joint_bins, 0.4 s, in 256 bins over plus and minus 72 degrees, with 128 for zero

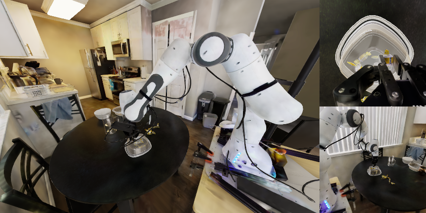R joints 24 39 -2 -104 4 144 94, 595 245 78, 0 0 -100, 96 29 0, 22. Camera 137 582 573, 51 -75 -41, -82 -57 1

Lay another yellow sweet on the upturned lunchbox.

122 117 126 120 128 125 116 86
